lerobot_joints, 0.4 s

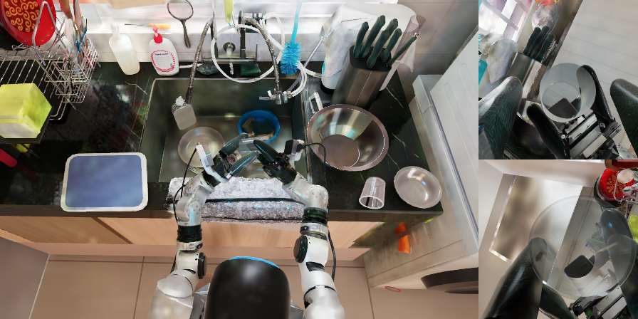R joints -59 -3 -24 53 66 63 43, 397 31 201, 38 76 53, 32 44 -84, 43. L joints -32 3 17 0 -39 30 -42, 387 49 208, 60 -65 46, -80 -45 39, 69. Camera -5 -6 862, 47 10 -88, 15 -99 -3
{"right_j1.pos": -59.3, "right_j2.pos": -2.9, "right_j3.pos": -23.9, "right_j4.pos": 53.2, "right_j5.pos": 66.1, "right_j6.pos": 63.2, "right_j7.pos": 43.0, "right_grip.pos": 55, "left_j1.pos": -31.7, "left_j2.pos": 2.8, "left_j3.pos": 17.1, "left_j4.pos": -0.5, "left_j5.pos": -39.2, "left_j6.pos": 29.7, "left_j7.pos": -42.2, "left_grip.pos": 89}

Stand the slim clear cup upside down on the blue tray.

{"right_j1.pos": -59.3, "right_j2.pos": -2.9, "right_j3.pos": -23.9, "right_j4.pos": 53.2, "right_j5.pos": 66.1, "right_j6.pos": 63.2, "right_j7.pos": 43.0, "right_grip.pos": 0, "left_j1.pos": -31.8, "left_j2.pos": 2.6, "left_j3.pos": 16.8, "left_j4.pos": -0.9, "left_j5.pos": -38.6, "left_j6.pos": 29.6, "left_j7.pos": -41.4, "left_grip.pos": 35}
